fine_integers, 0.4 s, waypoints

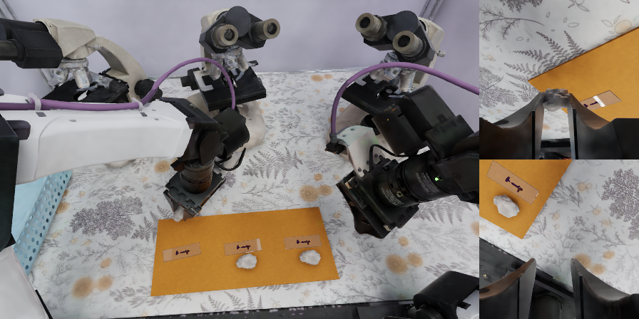R 154 -224 129, 31 22 -93, 59 -81 1, 39. L 232 105 51, 16 16 -97, -61 -76 -22, 24. Camera -47 -2 571, 61 -2 -79, -5 -100 -1
15384,-22374,12896,-28294,-9244,-5574,3880,23178,10548,5052,-27663,9860,-1462,2380

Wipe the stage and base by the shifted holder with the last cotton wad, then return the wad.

15424,-22460,12941,-28299,-9290,-5577,3908,28301,12660,8116,-25782,8394,-7340,0
